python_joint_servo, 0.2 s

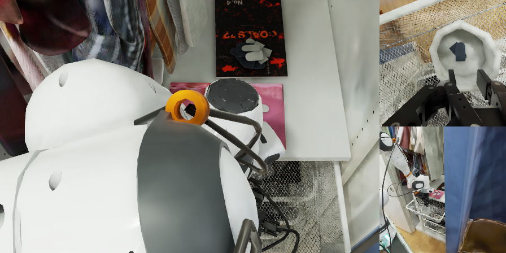R joints 49 35 -29 -135 38 154 -11, 429 103 -49, -13 -4 -99, 2 100 -5, 34. Camera 149 61 869, 41 15 -90, 31 -95 -2
arm.servo_j([0.850, 0.609, -0.501, -2.364, 0.658, 2.688, -0.187])
arm.gripper.move(0.034)

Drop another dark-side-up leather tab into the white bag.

arm.servo_j([1.071, 0.390, -0.714, -2.490, 0.487, 2.673, -0.019])
